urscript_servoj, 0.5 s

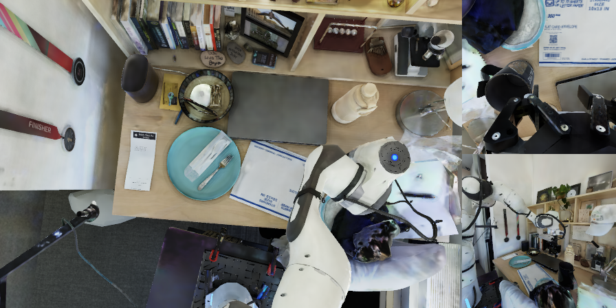R joints 7 8 -30 -118 5 127 -19, 532 -222 228, 1 -1 -100, 14 99 -1, 68. Camera 392 91 1285, 9 2 -100, 22 -97 0
servoj([0.1170, 0.1377, -0.5279, -2.0561, 0.0826, 2.2093, -0.3395])
rq_move(58)

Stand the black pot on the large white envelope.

servoj([0.0360, 0.2854, -0.5245, -1.9036, 0.1710, 2.1695, -0.4968])
